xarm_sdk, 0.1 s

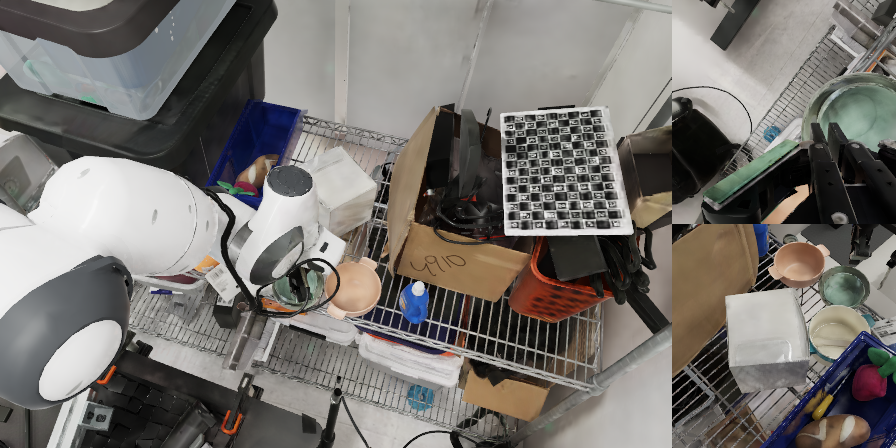R 552 -130 95, -5 2 -100, 75 66 -3, 10. Camera 158 -366 1038, 51 20 -84, 37 -93 1
arm.set_servo_cartesian([552.2, -130.2, 95.4, -178.5, -2.9, 131.3])
arm.set_gripper_position(93)

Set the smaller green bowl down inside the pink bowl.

arm.set_servo_cartesian([563.9, -137.8, 91.9, -180.2, -0.1, 136.1])
arm.set_gripper_position(99)
